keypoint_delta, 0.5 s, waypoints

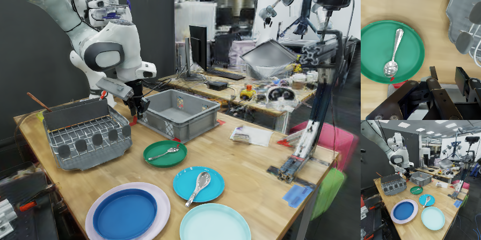R -186 343 779, -5 97 25, -80 -19 57, 32. Camera 540, -2 43 90, 100 5 0

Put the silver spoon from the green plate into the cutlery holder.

R563585517502497424519517456
